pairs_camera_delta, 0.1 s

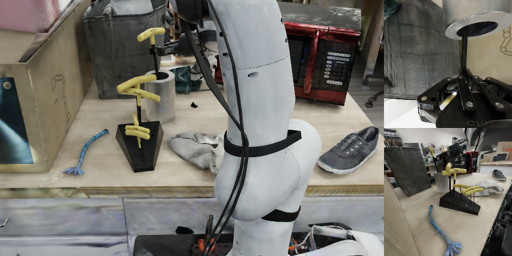R -120 -251 1265, -84 3 54, -49 38 -79, 11. Camera 687, 0 -85 -53

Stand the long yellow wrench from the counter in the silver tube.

position x=+0 y=+3 z=-3 rotation rx=-0.2 ry=-0.2 rz=+0.2 grip=-11
